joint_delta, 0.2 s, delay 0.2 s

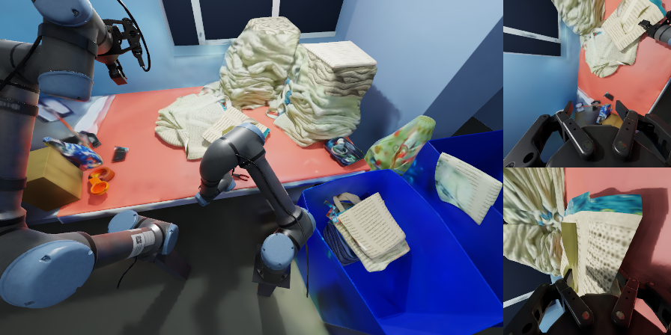R joints -34 -137 -113 25 36 135, 637 26 54, 90 -10 -43, -41 17 -90, 87. L joints -94 -62 -79 -85 118 63, 336 273 694, 64 42 -64, -54 -35 -76, 87. Camera -233 -245 980, 62 10 -78, 16 -99 0

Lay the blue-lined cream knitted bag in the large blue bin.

R492490523547485447460 L500500500500500500501
